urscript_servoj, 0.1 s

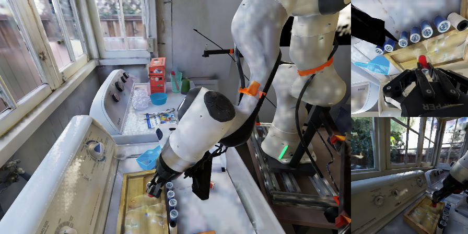R joints 29 16 10 -124 -54 151 91, 502 371 102, 46 -6 -89, 11 99 -1, 22. Camera 385 679 558, 12 -83 -54, -99 -15 0
servoj([0.5118, 0.2830, 0.1810, -2.1688, -0.9425, 2.6366, 1.5816])
rq_move(190)

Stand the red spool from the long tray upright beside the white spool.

servoj([0.5269, 0.1804, 0.2308, -2.2355, -0.8943, 2.5892, 1.5740])
rq_move(255)
